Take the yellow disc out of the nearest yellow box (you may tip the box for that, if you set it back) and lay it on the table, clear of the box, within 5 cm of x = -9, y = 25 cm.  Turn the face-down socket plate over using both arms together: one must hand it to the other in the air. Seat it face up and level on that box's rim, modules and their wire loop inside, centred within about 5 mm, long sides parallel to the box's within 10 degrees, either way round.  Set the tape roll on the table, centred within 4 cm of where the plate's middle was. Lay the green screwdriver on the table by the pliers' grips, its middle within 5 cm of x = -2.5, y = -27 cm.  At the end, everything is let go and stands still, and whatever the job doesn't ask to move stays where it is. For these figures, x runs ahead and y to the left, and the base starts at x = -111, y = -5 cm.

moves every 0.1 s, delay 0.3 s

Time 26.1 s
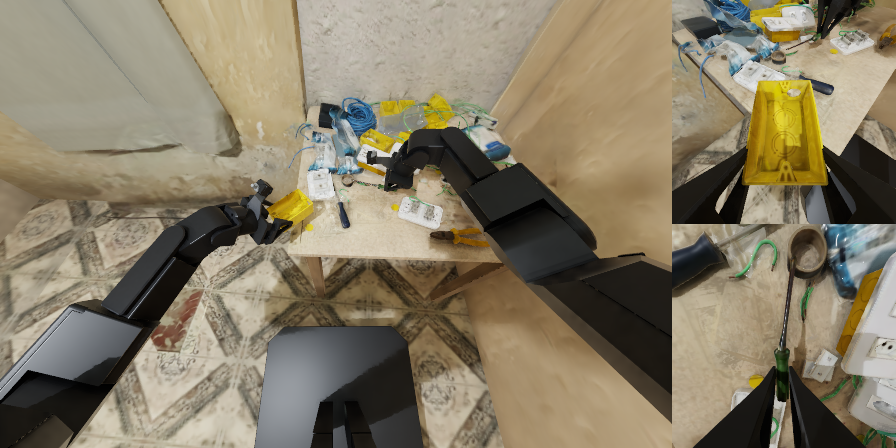C560 R544621355477596515524491597015e593569285 L469614324558562553567501426063e400583233

R523484491512527512490 L502500501
R526487491512529512490 L512500501500502500490
R528487491512530512490 L522499503500503500490
R525487491511530513490 L541498505501506500490
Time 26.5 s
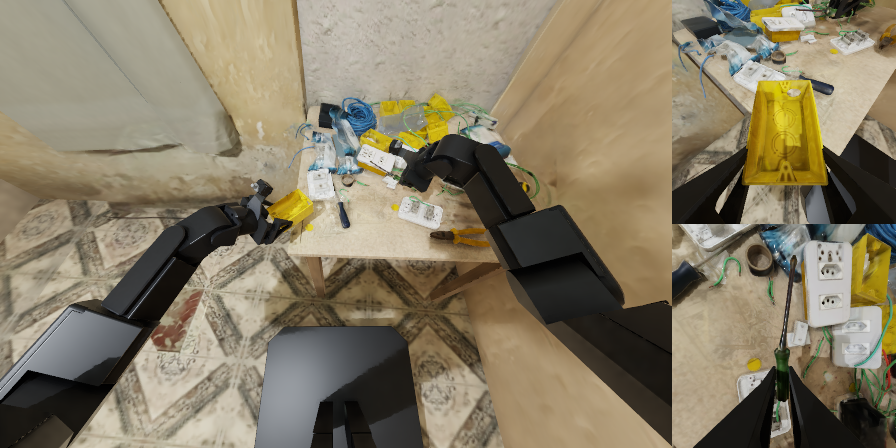C560 R553613354476588540555478581015e601579267 L469614324558561554567501426063e400584234

R520486492510529513490 L553496509502508500490
R521488492508529514490 L563494512502509500490
R525490492507530514490 L565496512502509501490
R530493491503531514490 L567497512501509500490
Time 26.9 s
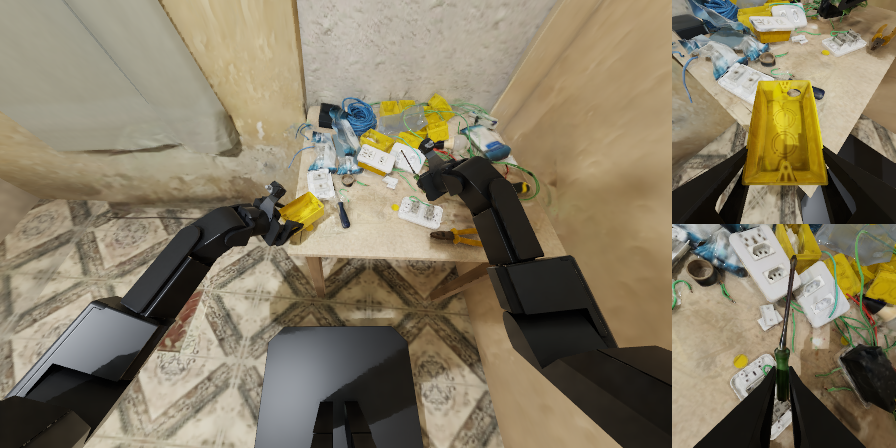C560 R565611351486579560587481545015e599590250 L479614324561562550564500423063e405587237

R529495490500531515490 L566498511501509501490
R531495491499531514490 L559503512501508502490
R531496491499531515490 L554507511501507501490
R532497491499531515490 L540515511501505502490
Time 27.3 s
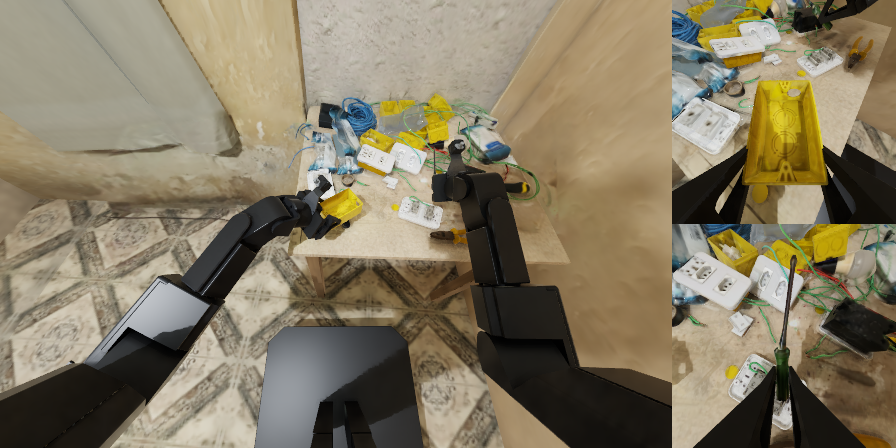C560 R576610348500575566600498502015e588597242 L505613327567561543554499416063e420593248

R533497492498531515490 L529521510501504502490
R533496496497530514490 L515524509501502503490
R533499497496529513490 L507525508500501503490
R532510495491526510490 L503519506
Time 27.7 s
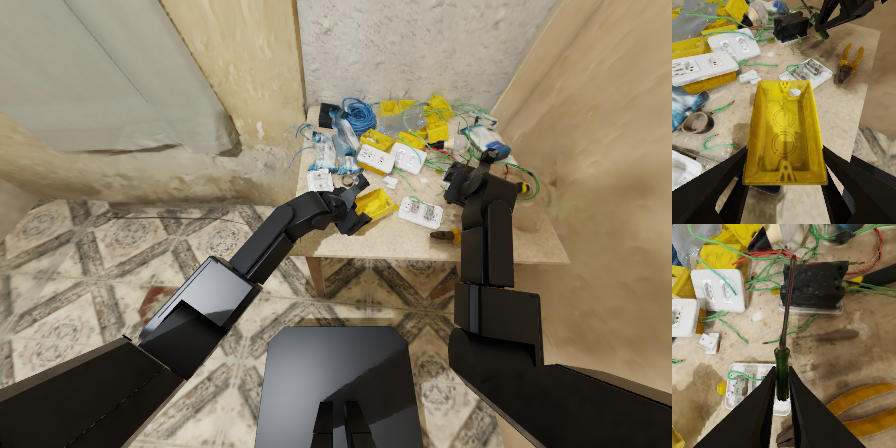C560 R588613342513580558589516458014e577601242 L524617330571560538548499412063e433594258

R530519493486523508490 L502514505501501503490
R526526495482518506490 L502506505502501502490
R525530495480515504490 L503502504502502502490
R523528496484511502490 L502501504502502502490
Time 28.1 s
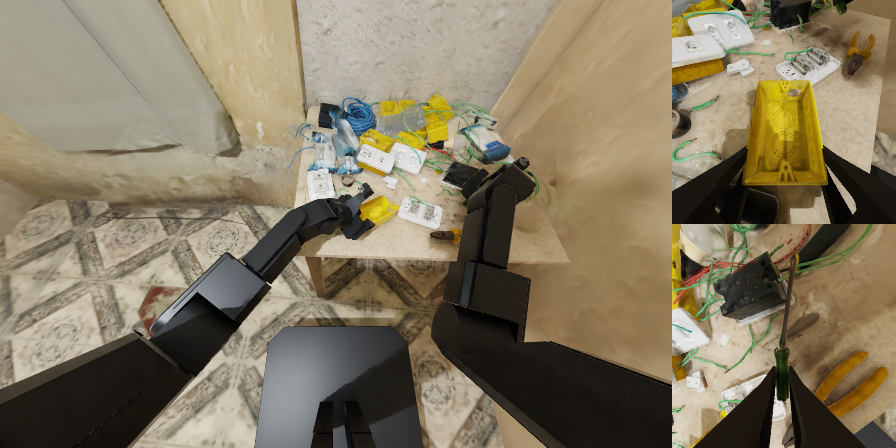C560 R600616339520589542563521425014e571599250 L526626331570561537548498412063e437594259

R520525496488508501490 L501501504502501502490
R513518496493505501490 L501501504502501503490
R509511499497502501490 L501501503502501503490
R508503500 L501500503501501502490
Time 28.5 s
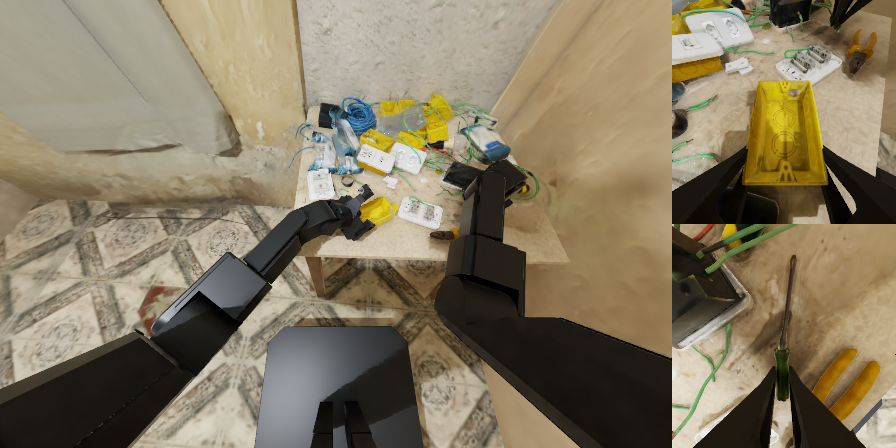C560 R606627337521597515547504412014e573596259 L527627331571560537548498412063e437594260

R507502501e496499503 L500500503
R506502499e495500502 L500500502
R503501498
hold
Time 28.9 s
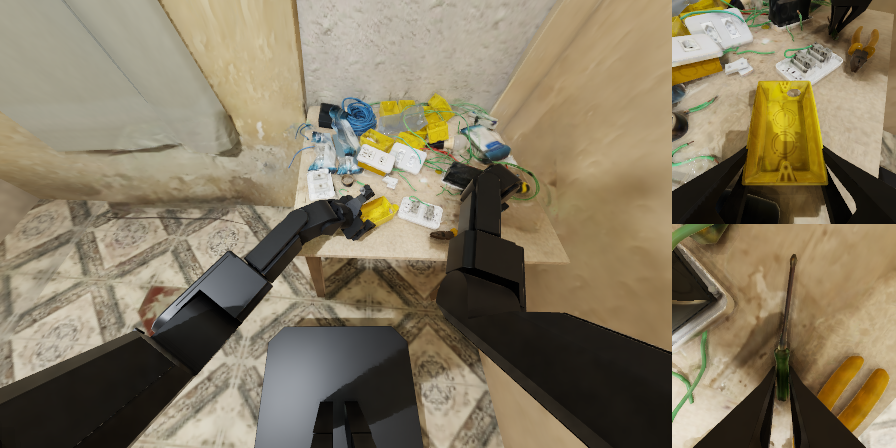C560 R608632337521597510546499411015e574595261 L527627331570561537547500412063e437594260

hold
R500498499501501500533 L500499500500501500538
R500496499501501500533 L500500500500500500538
R498484500506502496527 L499499501500500500533
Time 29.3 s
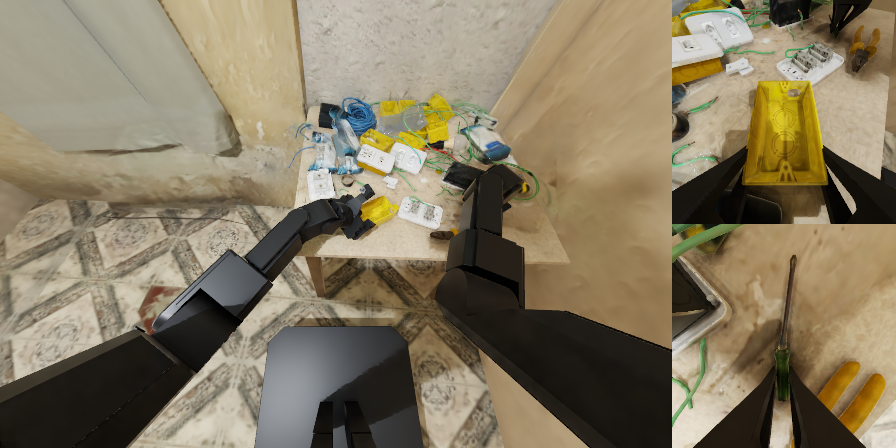C560 R610632337522597510545499411014e573594261 L527627332570561537547500412063e437594261

R498472501510502493507 L500498500501500500513
R492461500515500490500 L497492499
R488456500517498488500e476511482 L495487497
R476458499517493488500e475512476 L490476494
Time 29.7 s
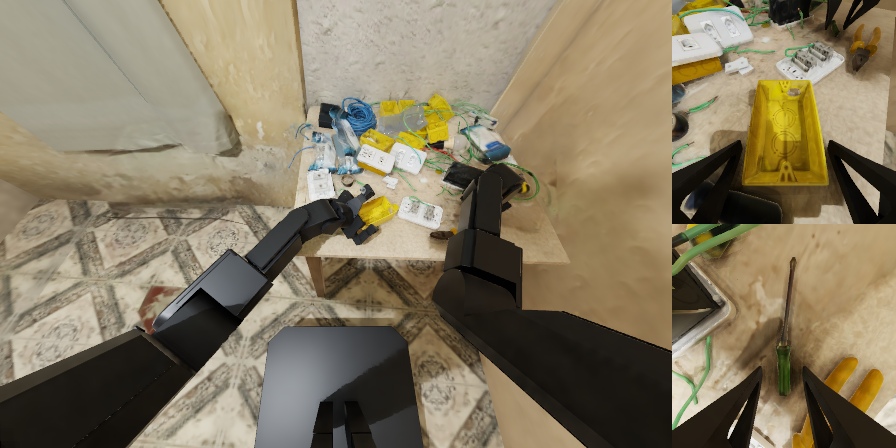C560 R609629337524596513544501410045e571595261 L527627332570561537547500412098e437594261

R467464499516488490500 L483471492
R459476495512481492500 L471465490
R453485493508476494500 L466464483
R449490493506474494500 L467466481
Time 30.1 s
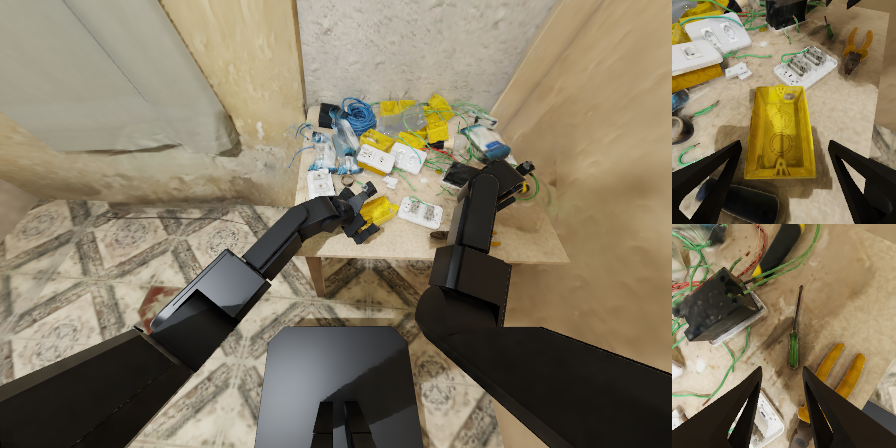C560 R602615337536587534551512415045e564599253 L526622330569562536545501411099e435593260

R449491494505473494500e513506469 L470469484
R455492495504477496500e517503476 L477478487
R466492495504480494500 L482486490
R480492497504487496500 L490494493
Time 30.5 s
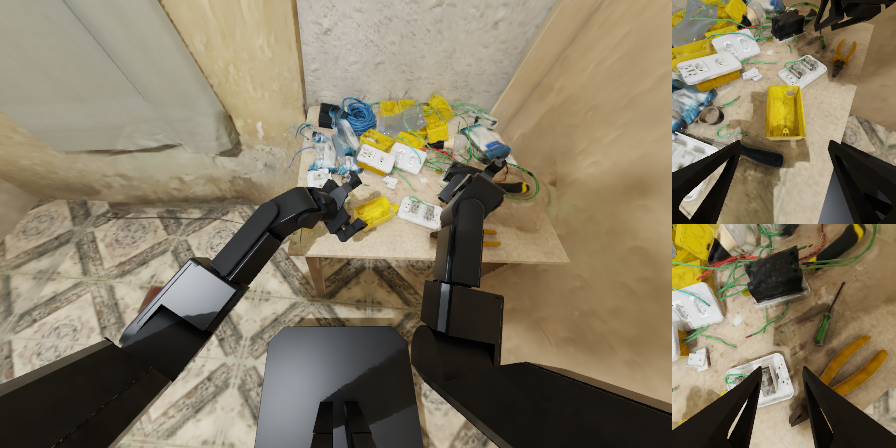C560 R583612336527581553577514438045e561603241 L515609326569562537546501411099e427593256

R484495496502490498500 L494498495
R495495498502495499500 L495500496
R501494499e511499499 L495500496
R503496498e509499499 L495500496
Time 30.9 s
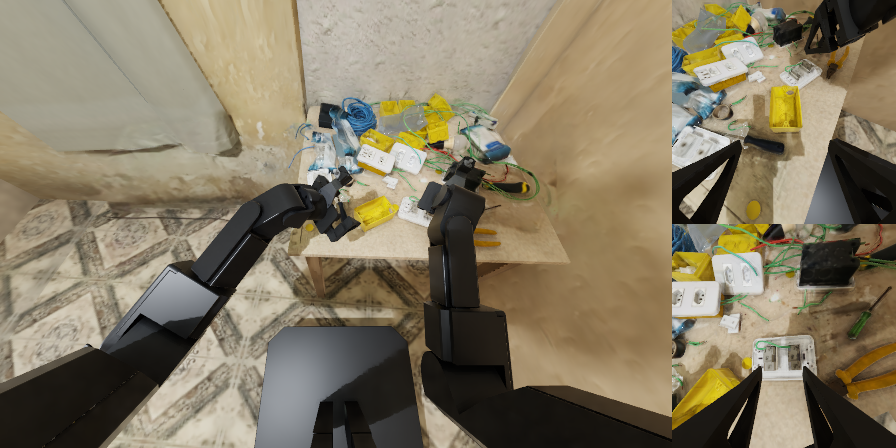C560 R569611334517578561590512459045e565604234 L511604324570561538546502411099e422592254

R503496499 L495501496
R502496499 L496501497
R502496498 L497500499
R502497498
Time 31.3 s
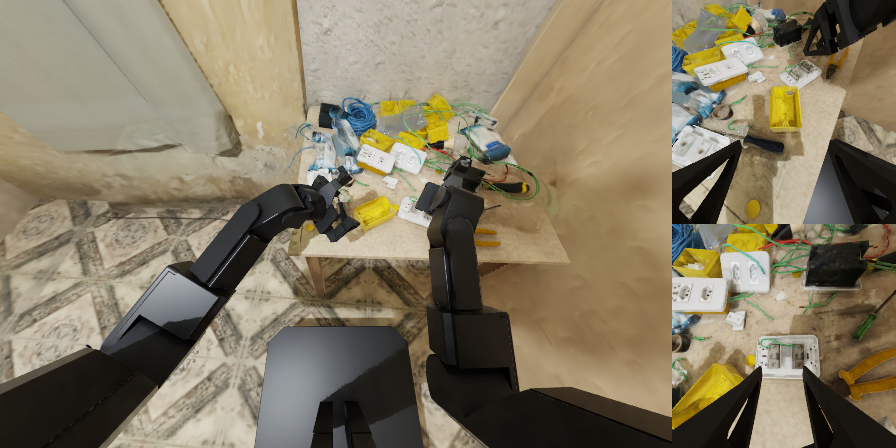C560 R568611334516577562592512462045e567604234 L511604323570561538546502411099e422592253

R501499499
hold
hold
hold
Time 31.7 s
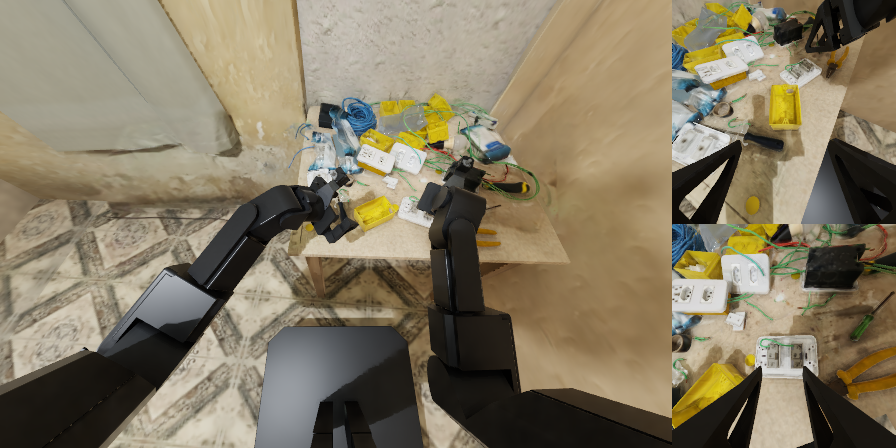C560 R568610334516577562592512462045e567604233 L510604323570561538546502411099e421592252

hold
R500503502496500500540
R500507503492500500540
R501514508488500500526
R501517514485500500506
R503522515484500500500
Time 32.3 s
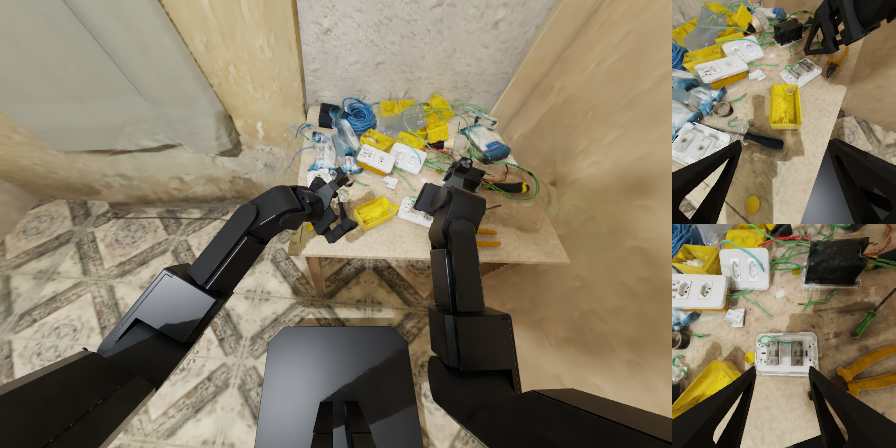C560 R568611333515579559592511462069e568604234 L510604323570561538547502412099e421592252

R503526513485499500500
R503526509489500499500
R503523507493500499500
R501517506497500500500
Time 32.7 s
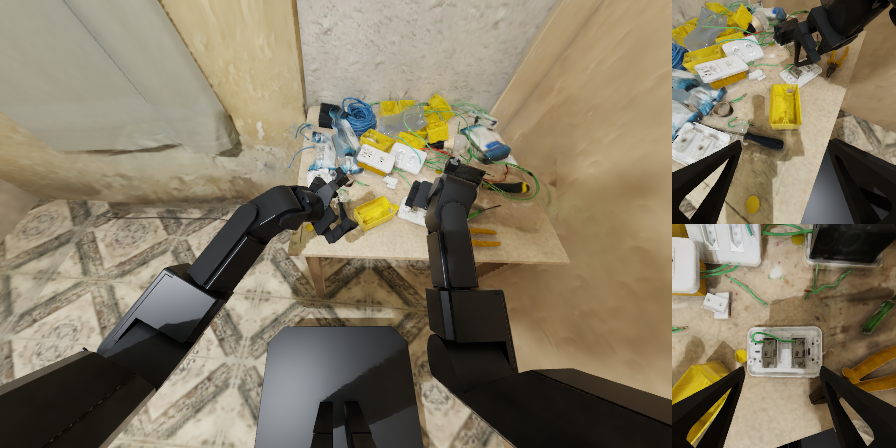C560 R568619336514590542592504461085e569602242 L510604323570561538547502412099e421592252

R501512506
R501507506
R501504505
R500500504e504498505
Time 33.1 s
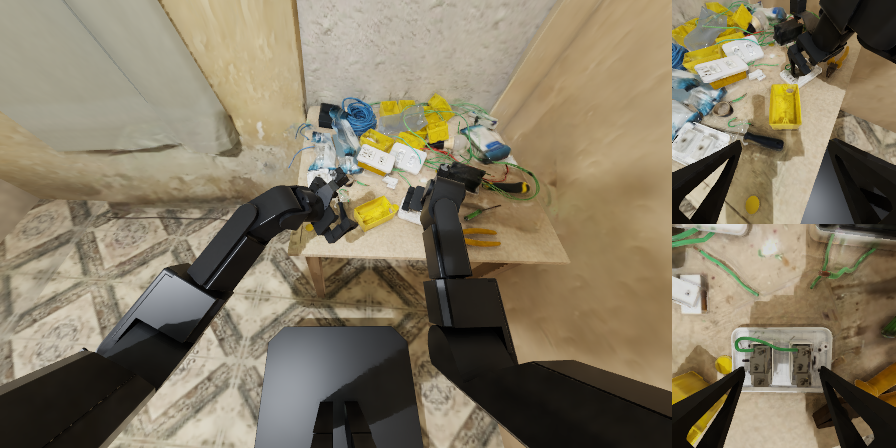C560 R568627337514593534592500461085e569601245 L510604323570561538547502412099e421592252

R500498504e504498505
R502497505
R500497505
R500497505
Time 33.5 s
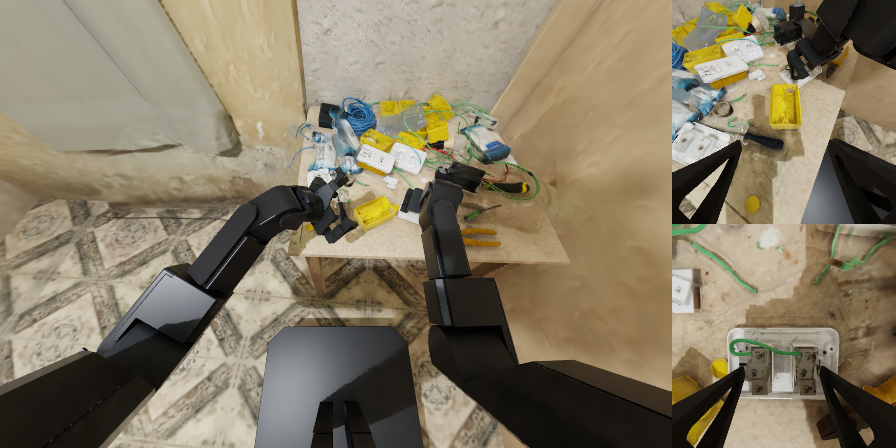C560 R568630337514593534592501461085e570601245 L510604323570561538547502412099e421592252

R500498503
R499499501
R499500500
hold
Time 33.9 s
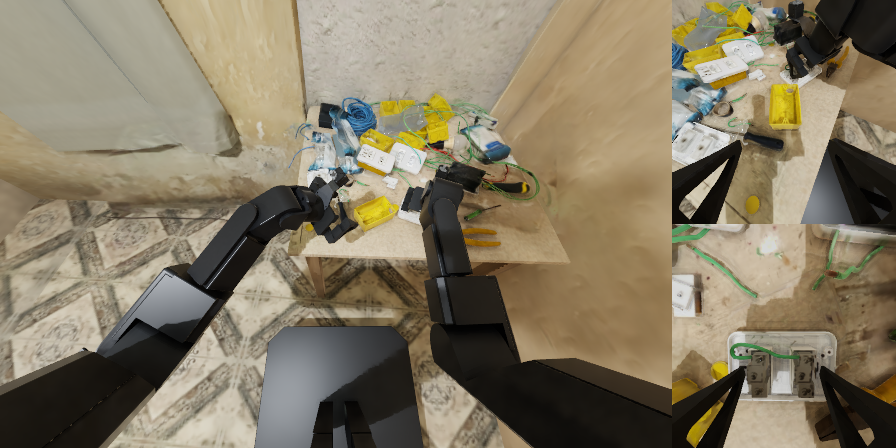C560 R569629338514593534592500461085e570601246 L510604323570561538547502412099e421592252

R500500501500500500460
R500499501500500500460
R500499500500500500460
R500499500500500500460
R499499500500500500460
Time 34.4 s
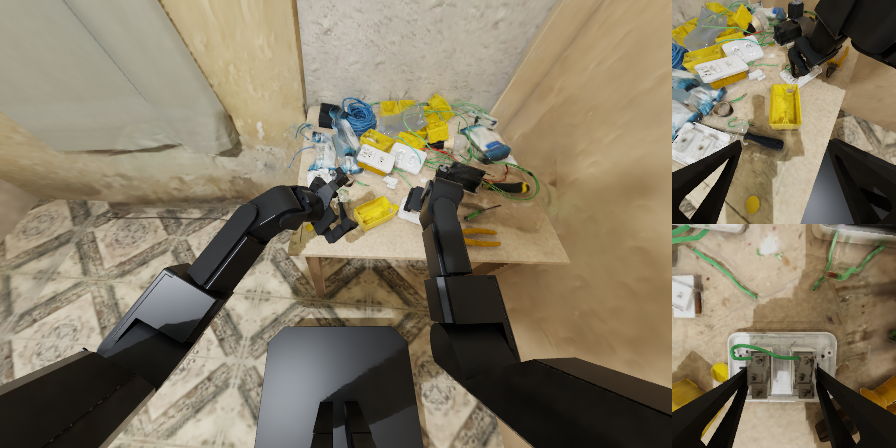C560 R569629338514593534592500461070e570601246 L510604323570561538547502412099e421592252

R500499501500500500460
R500497501
R500494501
R500485501502499500490 L501499500497500497500
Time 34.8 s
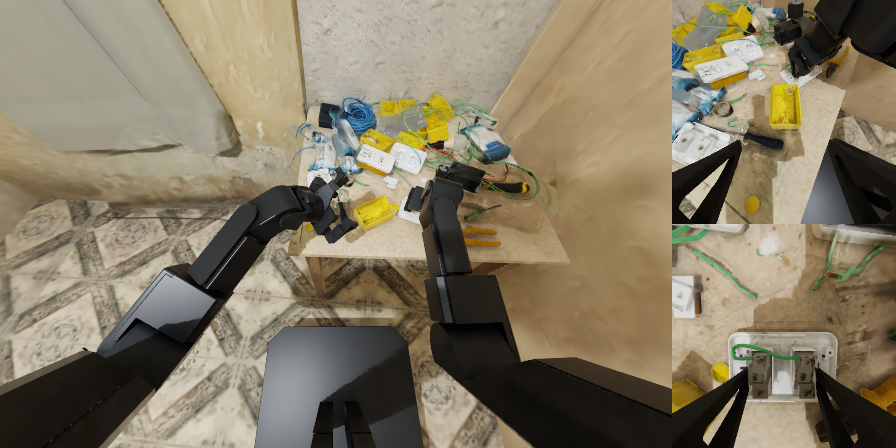C560 R569629338514593534592500461069e570601247 L510604323570561538547502412099e421592252

R500477501505499500490 L501499500495499495500
R501461503512497500490 L500500503491497491500
R501454501515494501490 L503500502486496485500
R498454499520490502490 L502502504483494482500
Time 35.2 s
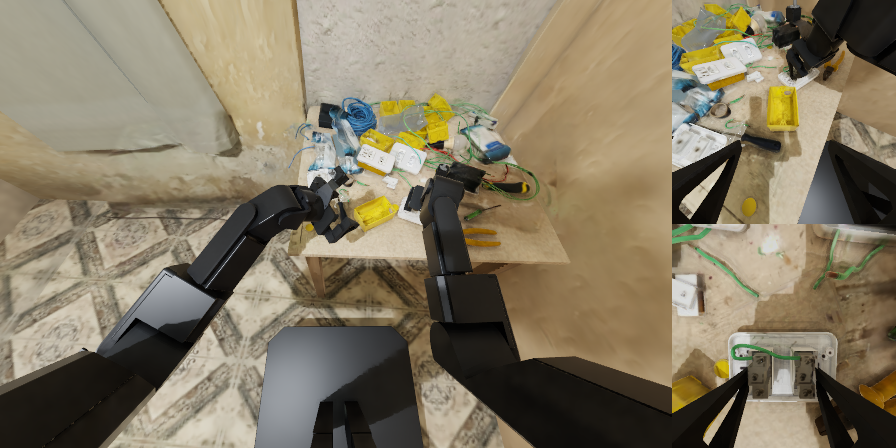C560 R568627338513593534592501461069e571601247 L510603322572560536546498411099e421592252

R496461497523488503490 L506501504480494478500
R492474493522484504490 L507500504479495477500
R491481494522482504490 L506501505478494477500
R493489493520482503490 L506502505478494478500
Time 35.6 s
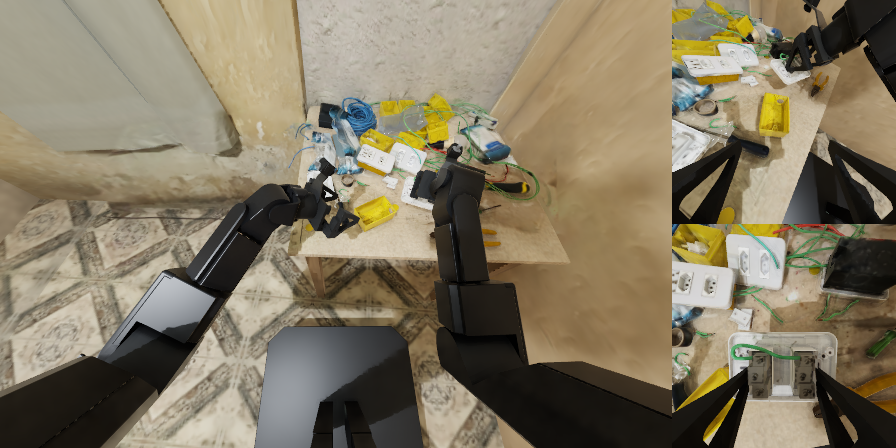C560 R566610341504582557596512474069e574601243 L510600322583547529546470416099e422593249

R491493494519481504490 L507502503478494478500
R490495494518481504490 L507502503478495477500
R491499495517481504490 L507501503479495477500
R490503496516480505490 L507502504478494478500
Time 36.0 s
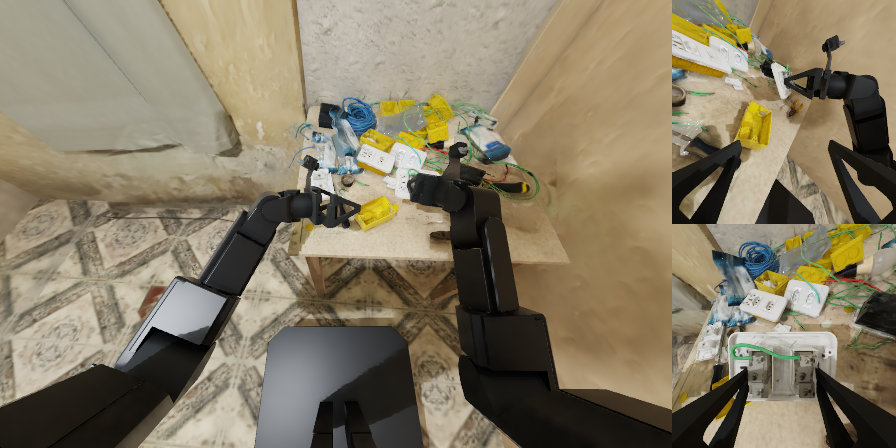C560 R557601341478558578597524509069e582601232 L512597323594524524534433434099e427597245

R491506496515480505490 L508500503478495477500
R490507497515480505490 L508500502482496479500
R486506497515479506490 L508501502483496482500
R486502501515480506490 L507502501487497488500
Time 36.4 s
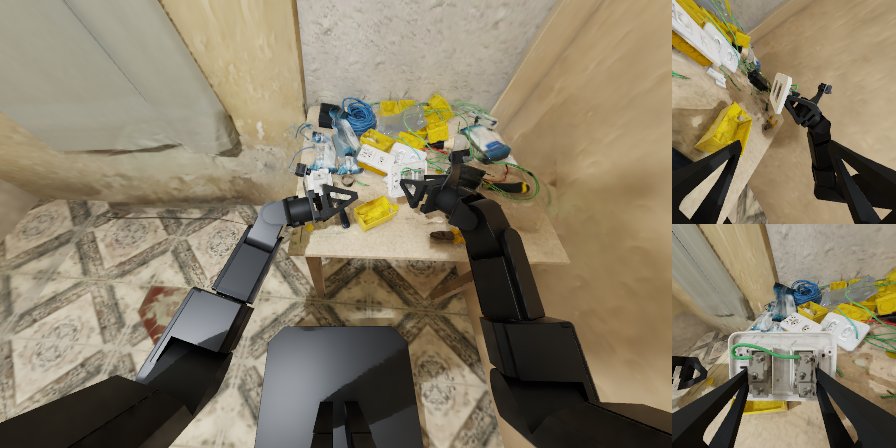C560 R550596341449530581586523545069e593598229 L513595324596498528510409459099e434600240

R487499504516480505490 L506502500492498492500
R486502503516479505490 L504501501496499495500
R487502503516479506490 L504502502
R487501504516480506490 L505503501
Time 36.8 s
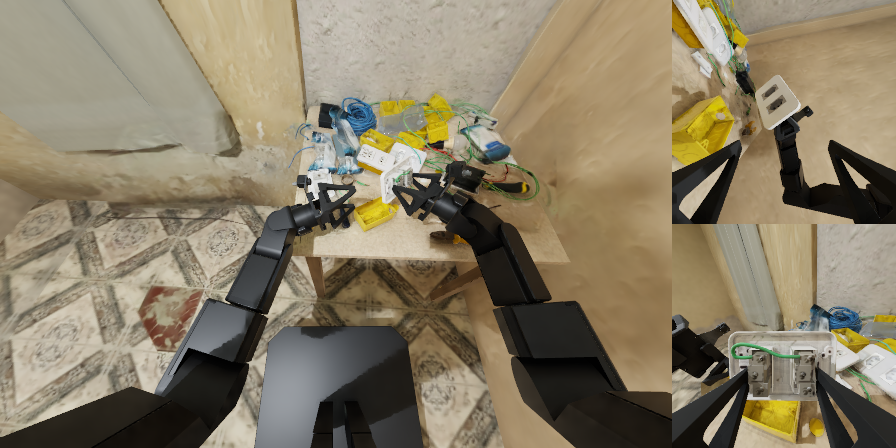C560 R542594338424503565565514575069e600593235 L514594324593484534491403477099e441602236

R486499504515480506490 L505502501
R487498503513482505490 L505502501
R489499502511485503490 L504502501
R494502501508490502490 L503501500
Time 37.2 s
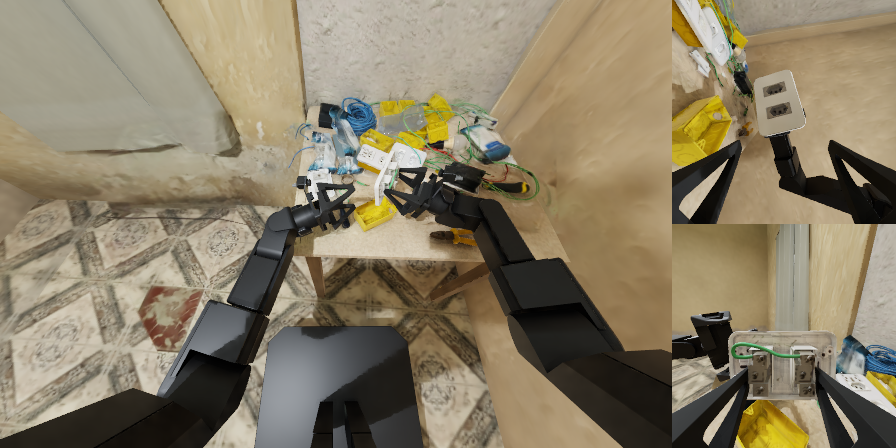C560 R535593338409481535537494593069e602587252 L514594325592482535489403479099e442603235

R496504501504493500490
R500503500501497500490
R501502501
R502501500
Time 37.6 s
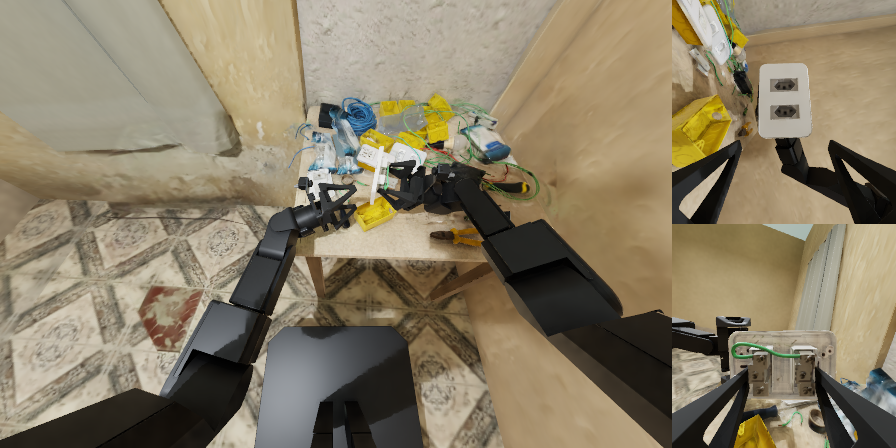C560 R530591338405471512519480596069e601580266 L515595325592482535489403480099e443603235

R502500500
hold
hold
R502500500
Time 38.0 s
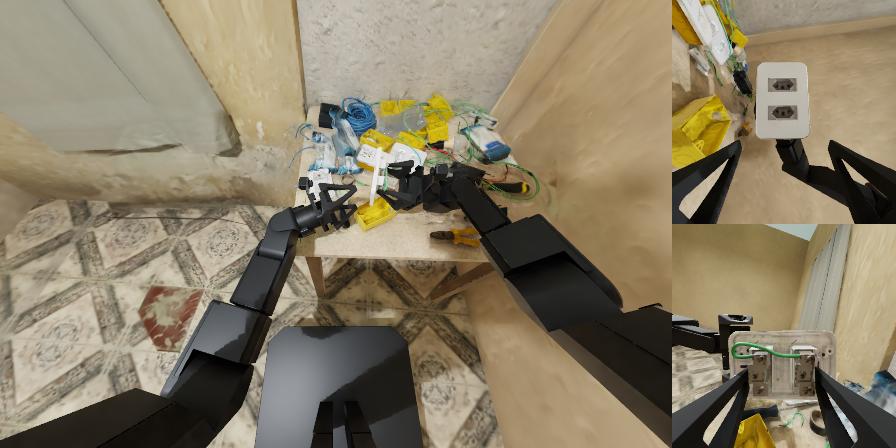C560 R529592338405471511517480596069e601579268 L515595325592482535488403480099e443603236

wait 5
L503500501
L505499502
L511499504
L515498505
L520498507
L524495508
L524492509502502502500
L522492508502502502500e502496520
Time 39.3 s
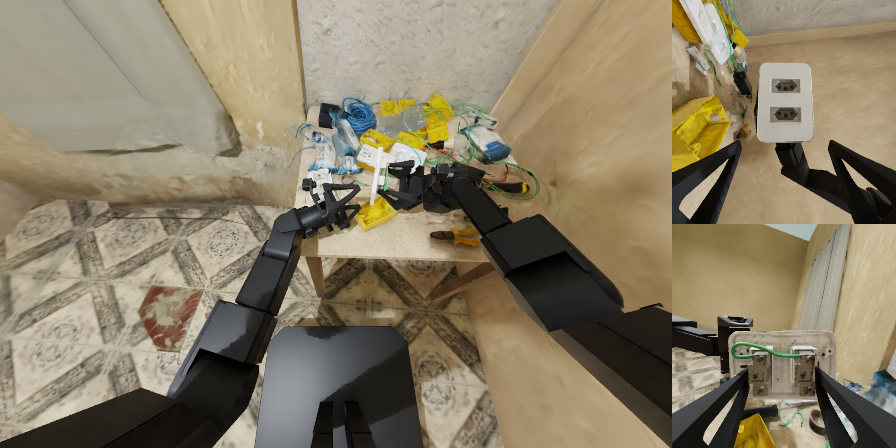C560 R530592338405471511517480596069e601579268 L518596326591481537487402482099e446603236

L517493507502501502500e497496519
L514495505502502502500
L507496505
L505497505
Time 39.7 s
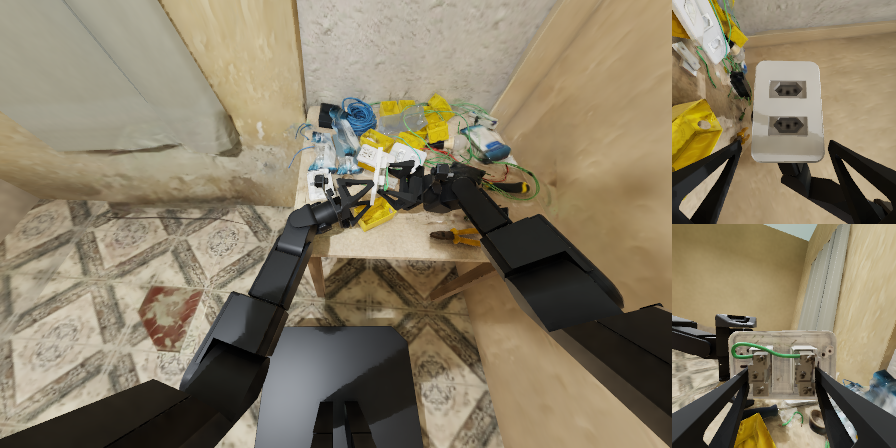C560 R530592338405471511517480596069e601579268 L526594328591481537487402482099e450603240

L504495503
L504495503e495497510
L504495502e495497510
L503495502502502501500
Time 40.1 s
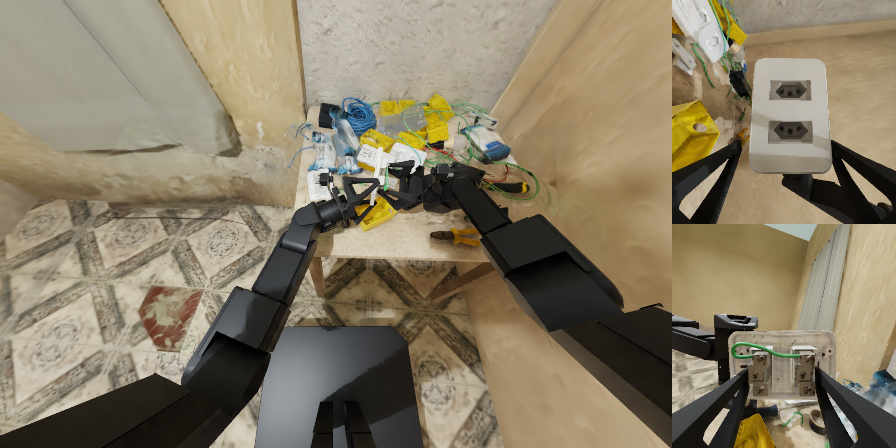C560 R530592338405471511517480596069e601579268 L528594329591482537488402482099e450602242

L499497503502501502500
L499498503
hold
hold
